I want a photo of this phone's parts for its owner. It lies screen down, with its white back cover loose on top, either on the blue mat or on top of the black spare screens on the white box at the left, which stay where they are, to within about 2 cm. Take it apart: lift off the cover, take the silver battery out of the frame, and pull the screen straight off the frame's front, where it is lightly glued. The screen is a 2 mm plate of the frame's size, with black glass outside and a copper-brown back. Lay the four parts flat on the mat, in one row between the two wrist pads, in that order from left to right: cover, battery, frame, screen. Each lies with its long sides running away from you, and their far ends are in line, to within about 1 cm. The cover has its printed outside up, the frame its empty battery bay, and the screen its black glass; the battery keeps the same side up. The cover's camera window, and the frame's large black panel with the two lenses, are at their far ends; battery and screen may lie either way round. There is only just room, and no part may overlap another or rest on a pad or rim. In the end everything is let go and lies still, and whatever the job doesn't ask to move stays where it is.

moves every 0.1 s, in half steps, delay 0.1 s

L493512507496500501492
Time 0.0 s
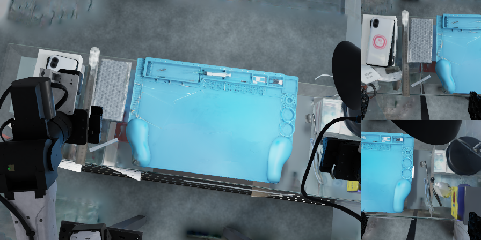C579 R582707279503587549600501492094 L447708292508588547599499486094

L486526516492502501492
L476548530486504502500
L466564540482506503500
L462568544482508503500
L465568548484510502500
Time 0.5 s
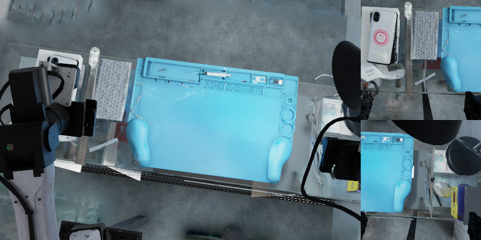C579 R582707279503587549600501492094 L443715296507592540599499487087

L465566548484512502500
L465568548484512502500
L474554539488510502500
L473552537488510502500
L469554537486510502500
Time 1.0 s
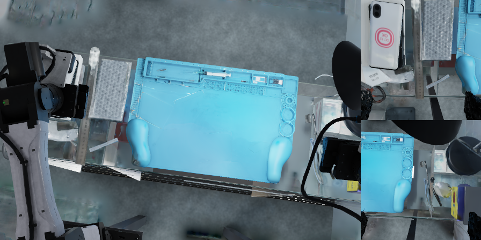C579 R582707279503587549600501492094 L436728304506596528599498483087

L460566543482510503500
L465550538486508504500
L464542540491508505500
L460538543491508505500
L453550548487508506500
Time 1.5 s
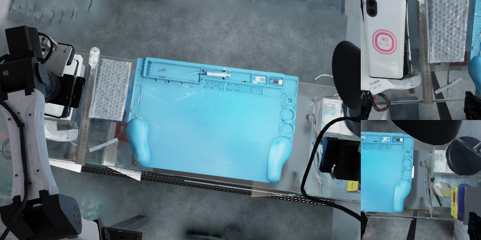C579 R582707279503587549600501492094 L431740311507598516598496480087

L459546539487506506500
L462552532485508506500
L464544530487508506500
L462544530488506504500
L467540521488504504500
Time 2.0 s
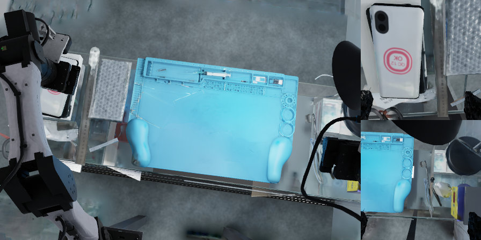C579 R582707279503587549600501492094 L424750319505600508597497477087

L474536514490504504500
L479526511494504503500
L481524511
L481522511
L481520509
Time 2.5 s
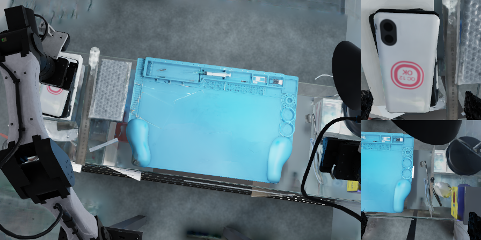C579 R582707279503587549600501492094 L421757322504600504597497476087

L483520507
L485518506
L485520506
L486522504494502501500
L488518502494502501500
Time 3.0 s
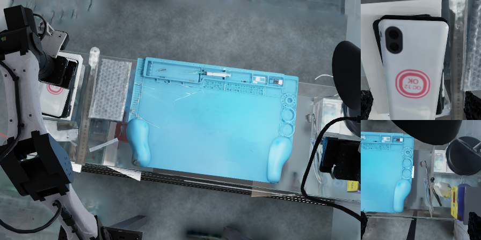C579 R582707279503587549600501492094 L420760324504600505597497476087

L490510500
L490504500
L490502500
L490502500
L491502497
